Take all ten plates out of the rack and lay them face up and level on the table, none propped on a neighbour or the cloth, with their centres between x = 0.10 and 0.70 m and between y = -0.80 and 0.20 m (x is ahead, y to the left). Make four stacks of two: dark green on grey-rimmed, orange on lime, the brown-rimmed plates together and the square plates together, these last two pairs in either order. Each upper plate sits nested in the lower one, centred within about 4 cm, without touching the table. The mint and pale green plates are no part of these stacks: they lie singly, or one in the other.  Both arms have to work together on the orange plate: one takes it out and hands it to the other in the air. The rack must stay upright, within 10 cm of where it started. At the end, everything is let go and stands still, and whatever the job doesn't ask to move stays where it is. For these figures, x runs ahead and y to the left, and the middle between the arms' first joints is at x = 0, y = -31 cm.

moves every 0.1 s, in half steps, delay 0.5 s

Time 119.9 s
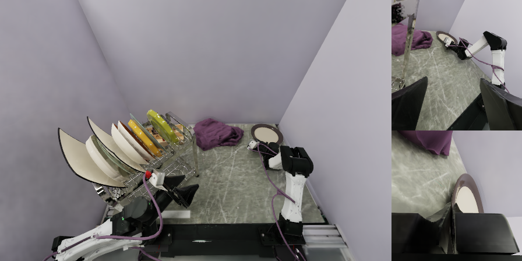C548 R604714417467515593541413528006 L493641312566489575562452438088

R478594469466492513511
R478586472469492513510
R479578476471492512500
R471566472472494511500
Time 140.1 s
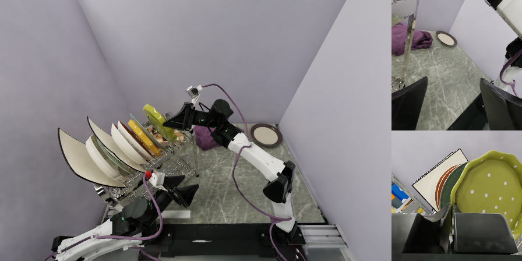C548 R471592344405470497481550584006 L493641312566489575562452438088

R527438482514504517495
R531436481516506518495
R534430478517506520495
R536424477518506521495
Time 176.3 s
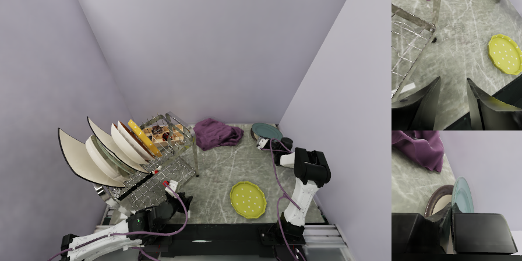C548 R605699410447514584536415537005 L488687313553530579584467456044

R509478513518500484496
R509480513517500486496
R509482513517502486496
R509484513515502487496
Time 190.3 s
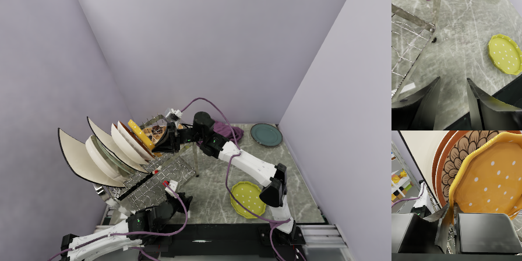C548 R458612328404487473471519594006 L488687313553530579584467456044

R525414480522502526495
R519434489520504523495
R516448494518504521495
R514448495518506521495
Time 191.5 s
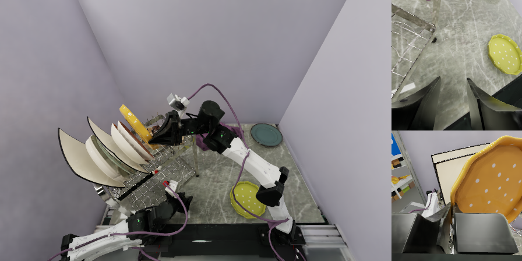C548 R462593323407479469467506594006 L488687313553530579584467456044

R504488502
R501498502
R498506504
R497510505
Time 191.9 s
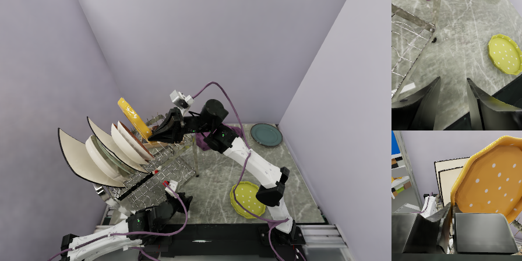C548 R463588322409475468468498595006 L488687313553530579584467456044

R495510504495502497495
R495510504
R497512503
R500506500
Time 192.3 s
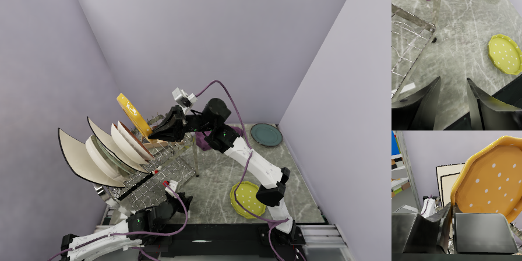C548 R464585322409472468468495595006 L488687313553530579584467456044

R505498496
R509484492
R511484491
R511484491
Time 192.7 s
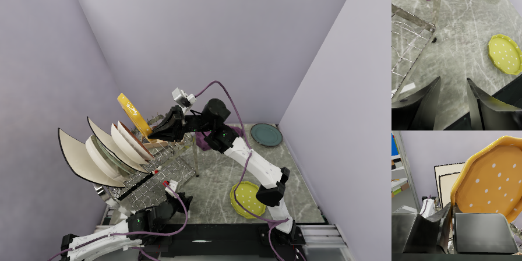C548 R463587323409473469469497595006 L488687313553530579584467456044

R509484492
R509486492
R508488493
R506492495
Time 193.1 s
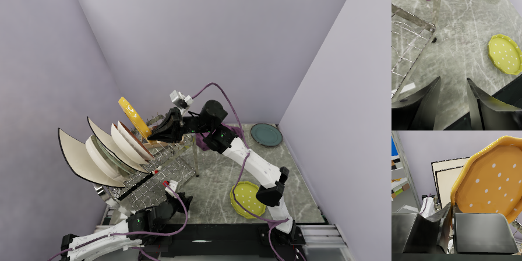C548 R462589323408474470469499595006 L488687313553530579584467456044

R503496497
hold
R496506501
R494508502
R494508502
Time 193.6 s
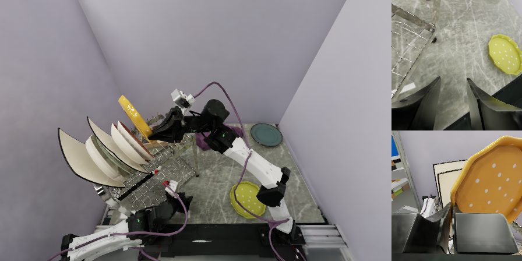C548 R463587322409473470469498595006 L488687313553530579584467456044

R505498509495506497495
R514488517490512495495
R539466532477528491495
R565448547465542491495
R596430562452558491495
R620422573447570493495
R627436585444576496495
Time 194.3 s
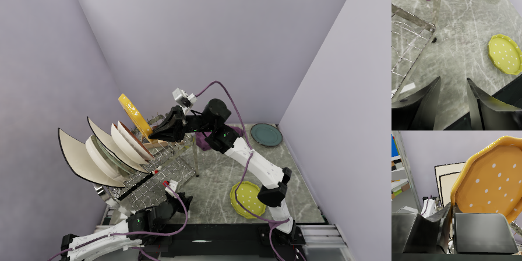C548 R464586322409472470470498595006 L488687313553530579584467456044

R623464592438576496495
R610498595435570496495
R602524599429566495495
R598550597426562498495
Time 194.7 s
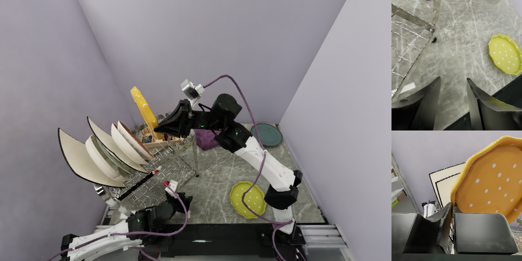C548 R474576326404472494490514598006 L488687313553530579584467456044

R600562593423558500495
R602578586422554505495
R602586581419550510495
R599608581414550514495
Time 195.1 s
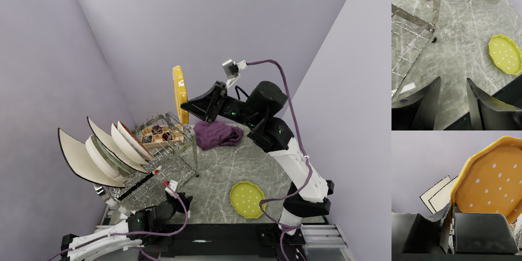C548 R495565335410472535523538590006 L488687313553530579584467456044

R594626580408548519495
R591646580405548525495
R591658580403548529495
R593668576403550532495 L507490508500498503500
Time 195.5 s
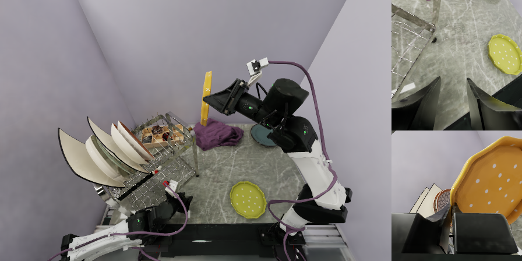C548 R512571347426487566545564562006 L488687313553530579584467456044

R594668569404552536495 L513482515500496506500
R595670560407554539495 L533458538502494511500
R597672553408554540495 L550430557505490514500
R596672543409556542496 L571406584510490518500
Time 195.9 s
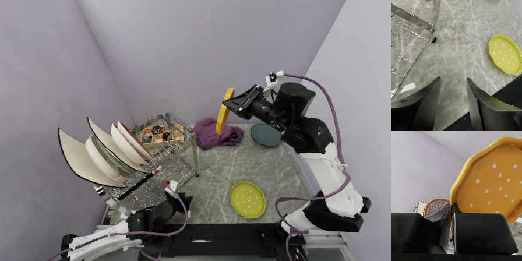C548 R530587357447512584549585519006 L488687313553530579584467456044

R595672536411556543496 L587396597513492518500
R580662525419550541496 L595394606517492520500
R567656522424544540496 L598394606518492521500
R543632516437532534496 L597402596521490524500
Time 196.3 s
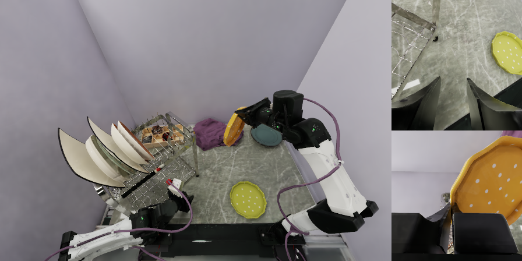C548 R546609367469541586535589471005 L490686317548536580588473460044

R526614512446524529496 L590406591522486526500
R504592505457512524496 L589412569530478532500
R492576499465506520496 L592418547536472535500
R486566496469502516496 L598418515544466541500
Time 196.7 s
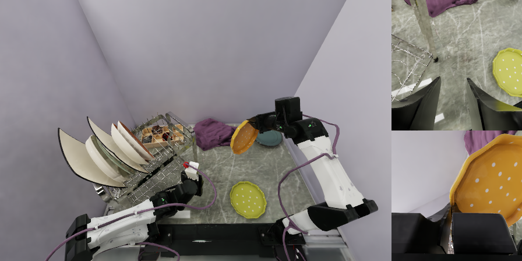C548 R564626373486562577509579439005 L506674331539540583592487463044

R487560498471500515496 L597414498548460543500
R487558498472500514496 L573418495545458540500
R487558498471500512496 L550424499540456537500
R486554496472498511496 L512444516528464526500
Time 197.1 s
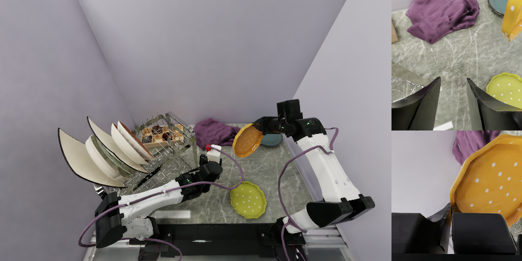C548 R569633374489569572496572431005 L524661344529534589595501468044

R490544495480498507496 L492460531520474517500
R495522491488498505496 L478476527512482511500
R499502493 L480480520507488508500
R500492494 L483490514504490505500
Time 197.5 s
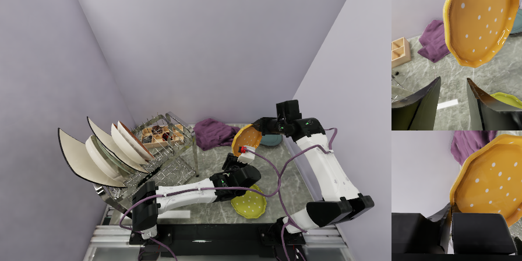C548 R568635374487571570494569428005 L544652342514518597596523482044

R500490497 L487496509501492504500
R502490499 L489496509501494504500
R502490499 L489496509501494504500
R502490499 L491496508501494504500
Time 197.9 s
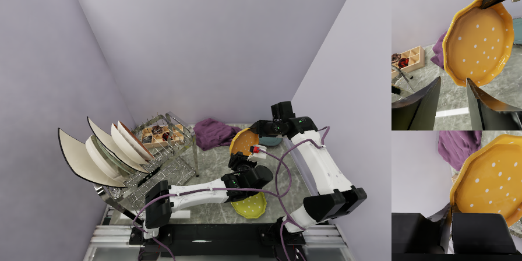C548 R567642374484577562492561421005 L544647345505510599596528492044

R502490499 L494498505
R502490499 L497498503
R502490499
R502490499
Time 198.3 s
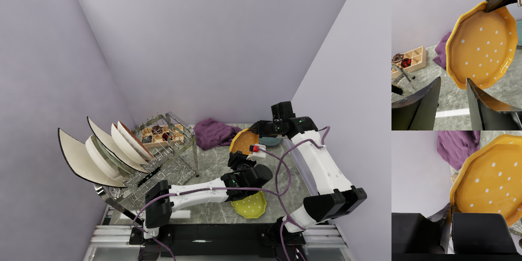C548 R567642374484577561492561421005 L544647346504510599595529493044

R502490499
R502492499
R502492499
R502492499
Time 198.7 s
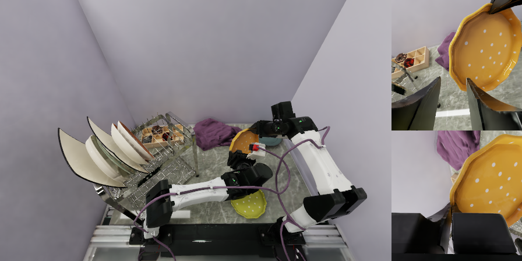C548 R567642374484577561492561421005 L543646346501509600595530496044

R500494500
R500496503
hold
hold
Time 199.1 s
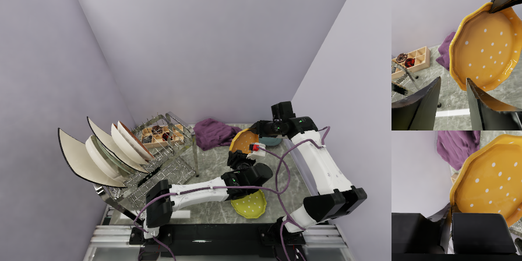C548 R567641374484577562492561421005 L543646346501510600595531496044

hold
R500504503
R500504503
R501504502 L500498506
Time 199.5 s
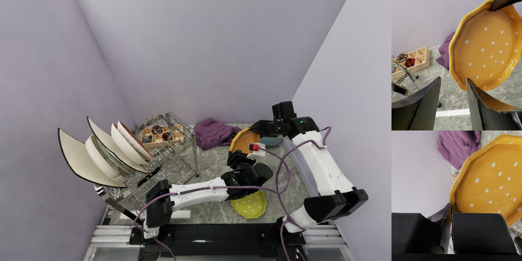C548 R567640374484576563492562422005 L543646346501510600595531496044

R501504502 L498496515
L495494525498498501500
L498494531
L502496533498498501500
L502500533
L504504531
L505506533497504503500
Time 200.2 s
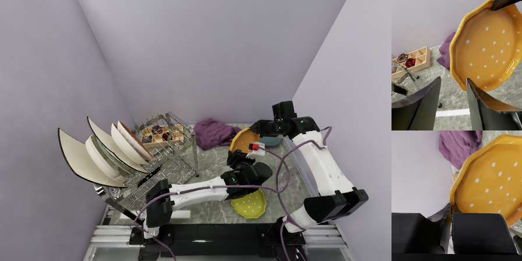C548 R567640374484576563492562422005 L542646348500509600595531497044

L507504529
L510502526500506500500
L510502515500506500491
L511500506500506497491
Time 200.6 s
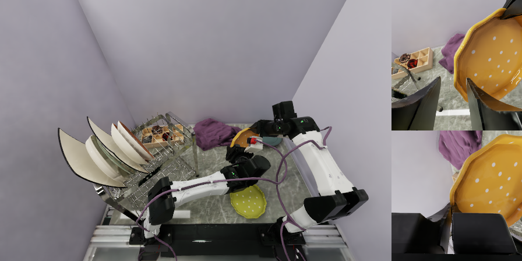C548 R567640374484576563492562422005 L541645354496510599595531500044

L510500502500506497494
L507498502
L507498502
L506498500
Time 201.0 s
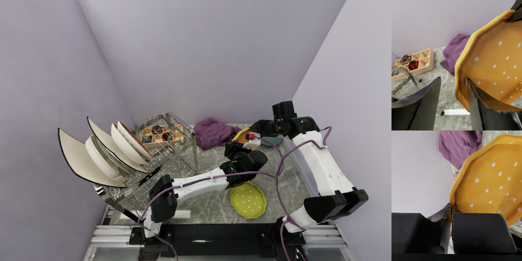C548 R567640374484576563492562422005 L540646358496510599594533500041

L506498500500504497478
L504500502500502497478
L501500502500502500484
R500506497 L494500500
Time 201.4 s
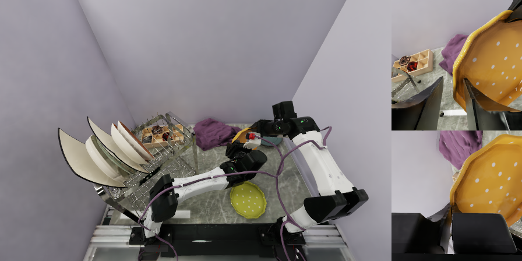C548 R567640374484576563492563422005 L541646358497511599594533499035

R500506497 L494502500
R500506497 L494502500
R500506497 L494502500
R500506497 L494502500500498500486
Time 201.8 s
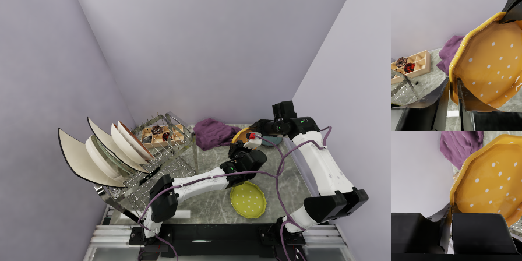C548 R567640374484576563492563423005 L542646359500511599595531497014

R500506497 L494502500500498500486
R500506497 L494502500500498503492
R500506497 L494502500500498503492
R500506497 L494502500500498503492
R500506497 L494502500
R500506497 L494502500
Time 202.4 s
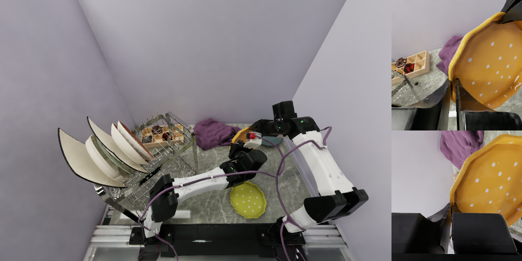C548 R567640374484576564491563423005 L543646359500510599595531496009

R500504497 L494502500
R500504497 L494500500
L494500500
L494500500
L494500500
L494500500
L494500500
L494498500
L494498500
L494498500
L494498500
L494498500
L494498500
L494498500
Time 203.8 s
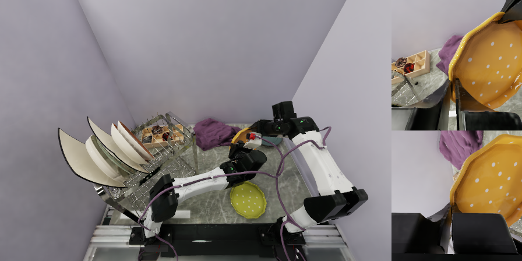C548 R567640374484576563492562422005 L543646358500511599595532496008

L496498501
L496498501
L496498501
L496498501
L496498501
L496498501
R497508503497500500496 L506480495504502489492
R492516507496500501496 L516462488506506479492
R492520507494500502524 L521452484507508475492
R492524509493502501524 L525444483508510469492
R498518510496502501521 L528446484508510469495
R499510511 L537442484508514464500
R505498503 L539440484510514460500
R512484495500502500500 L541440486509516458500
R518464481 L541440486509516458496
R523442472507502502500 L542438487510516457496
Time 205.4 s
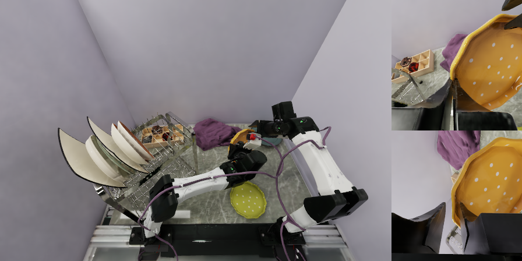C548 R567641373484577561492561421027 L540647358497511599593537498004

R524432463508502503500 L541450486503520455496
R522428455508500503500 L541462483499524456496
R509412452515496502500 L540492476482534455496
R499404453518490503500 L538528470469540461496
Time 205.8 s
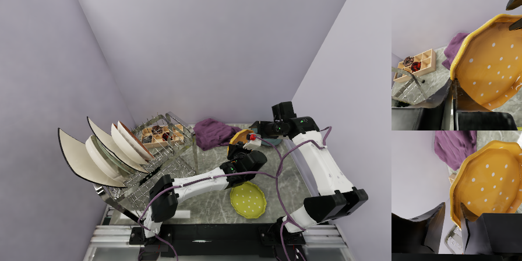C548 R568641371485579560493560420027 L540647358497511599593538499004

R471384454531482502500 L537572457447550464496
R451368455540474503500 L541610446430554468496
R418366452547466502500 L541636438414556471496
R393368447552458502500 L539646432404552472496
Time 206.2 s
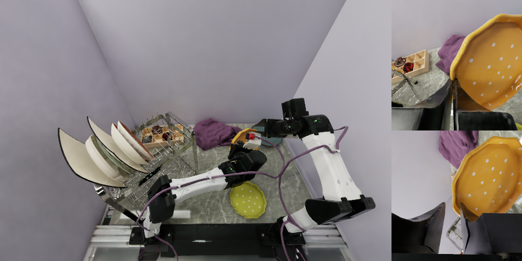C548 R572630366485576563493563422027 L542644356505513599596526492004

R372390442551452504500 L538650422400550473496
R365400442551450504500 L540644409395548474496
R359404445555450505500 L542636399397546473496
R355404446558452508500 L548632394397544473496
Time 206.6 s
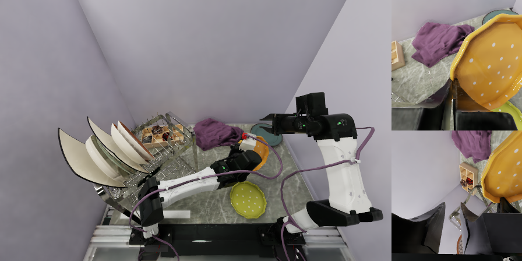C548 R567611358478564574500576434027 L545653349529536589594509466004

R352408446557454511500 L553630406412536476496
R351414444557456514500 L555632417428530481496
R351422444556460515500 L552614438450520485496
R348426444555462518500 L554586458467514484496
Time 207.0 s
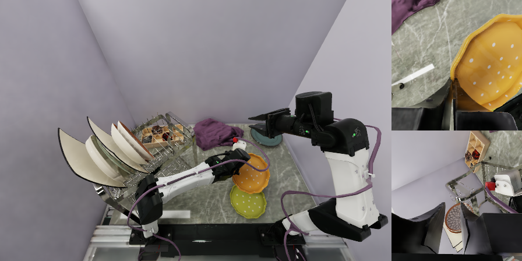C548 R546600345454550574518586453027 L545674340546568557585484450004

R347426440555464521500 L551548477479510482496
R341428439555466524500 L548524485486510481496
R334440438554468525500 L541516486487510482496
R333448433554468525500 L535518483487510485496
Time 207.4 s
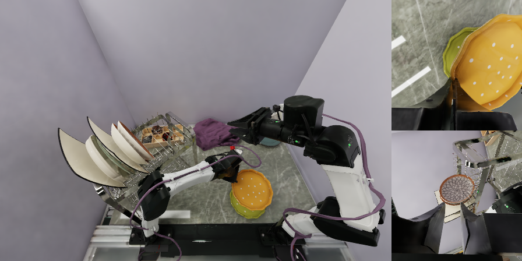C548 R523591331432533565527594480027 L547692328552581526579465450004

R335450426552470529500 L532520482488510486496
R340446419553472533500 L530520482487508488496
R344444413554474538500 L527520482488508489496
R350444407552476542500 L519514486491508492496
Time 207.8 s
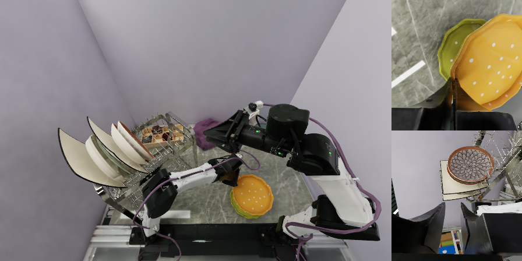C548 R502584317416515552522597509027 L550695328554581523578461451004

R373440415549480545500 L514504488493506492496
R392436419544482547500 L509494492498504494496
R428434438534488545500 L506492495
R452434451525492541500 L502494499
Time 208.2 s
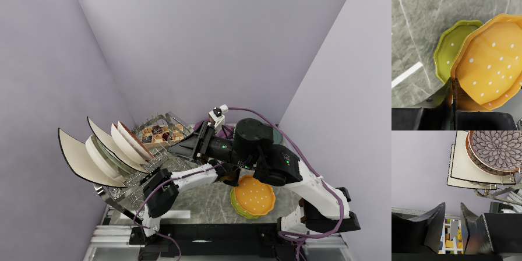C548 R477584303406500535512593534027 L552697327557580521577458452004

R477442467516494534500 L498496501
R490448479511496528500 L496498501
R497456487506496522500 L497498500
R497466487503496519500 L497498500
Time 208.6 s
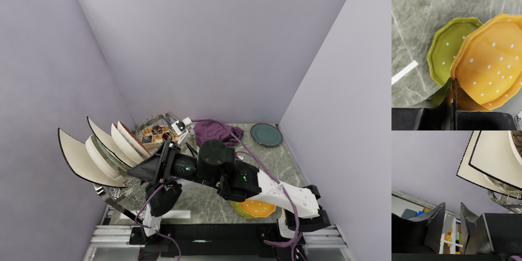C548 R457584291404484522498585553027 L554698326560578517574454451004

R494474487500496516500 L496498501
R489480488501496513500 L497498503
R489486488499496511500 L496498501
R492488491499496508500
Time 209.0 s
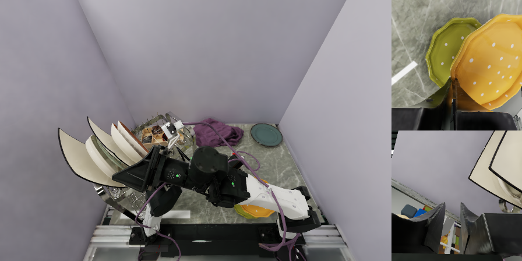C548 R455580288405475520491580559027 L554698326560578517574454451004

R499490493498498507500
R503490497 L497496503
R504494499 L498496501
L498496501
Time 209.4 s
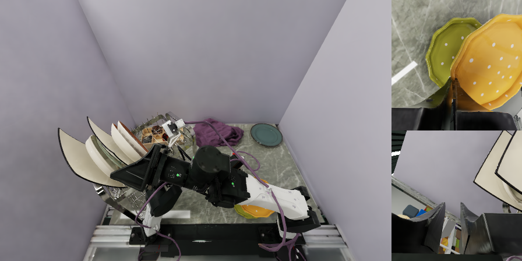C548 R454578288406471519488579560027 L554698326560578517574454451004

L498496501
R501506502 L498496501
R501506502 L498496501
R501506502 L500496503
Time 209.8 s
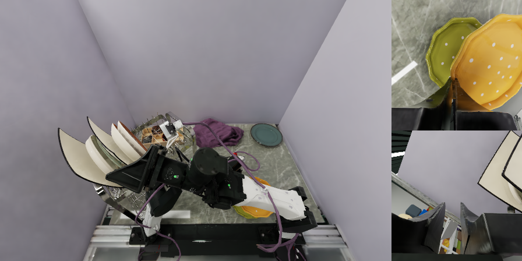C548 R454576287407468518484578560027 L554698325560578517574454451004

L500494503
R504500502 L501494502
R506496500 L500494500
R506496500 L501494502
